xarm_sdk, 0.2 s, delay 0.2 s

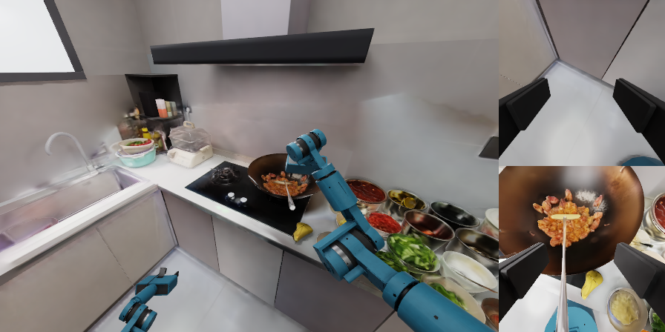R 700 -229 282, 58 -10 -81, -17 -98 0, 72. L 527 408 -218, 74 -1 -67, 1 -100 3, 72. Base. Camera 54 2 701, 87 0 -50, 0 -100 1
right.set_servo_cartesian([699.8, -228.5, 282.4, 179.8, -36.1, -9.8])
right.set_gripper_position(850)
left.set_servo_cartesian([526.7, 407.6, -218.3, 177.5, -47.7, 2.5])
left.set_gripper_position(850)
base.move(0.0, 0.0, 0.0)

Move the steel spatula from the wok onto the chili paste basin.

right.set_servo_cartesian([699.8, -228.6, 282.5, 179.8, -36.2, -9.8])
left.set_servo_cartesian([526.6, 407.6, -218.3, 177.6, -47.6, 2.5])
base.move(18.5, -6.6, 2.2)
